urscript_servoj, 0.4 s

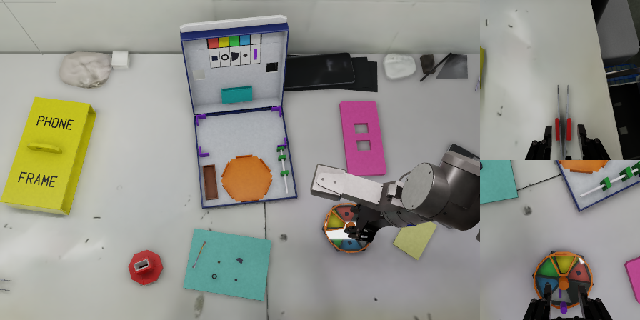R joints 99 71 -121 -122 48 52 29, 317 -219 71, 7 20 -98, 94 -34 0, 34. L joints -47 97 82 -75 -31 -43 -73, 213 502 62, -6 -53 -85, -99 10 0, 33. Camera 149 -1 863, 34 -1 -94, 0 -100 1
servoj([1.7277, 1.2306, -2.1045, -2.1331, 0.8388, 0.9115, 0.5128]) # right
rq_move(131) # right
servoj([-0.8150, 1.6994, 1.4359, -1.3175, -0.5458, -0.7487, -1.2684]) # left
rq_move(134) # left

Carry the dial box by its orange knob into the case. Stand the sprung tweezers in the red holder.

servoj([1.7469, 1.2390, -2.1269, -2.1289, 0.7924, 0.8921, 0.5582]) # right
rq_move(130) # right
servoj([-0.8040, 1.6994, 1.4265, -1.3165, -0.5464, -0.7499, -1.2684]) # left
rq_move(131) # left
